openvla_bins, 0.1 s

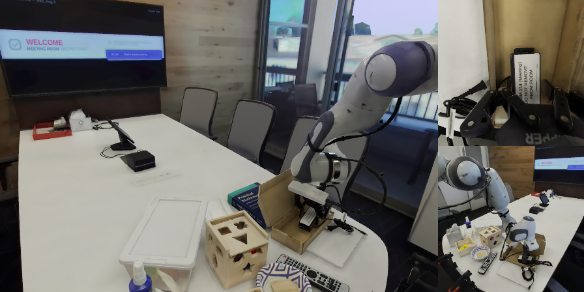R 353 287 1015, -3 94 35, -72 -26 64, 63. Camera 636, 2 -94 -35

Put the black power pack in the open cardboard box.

129 116 123 128 128 128 180
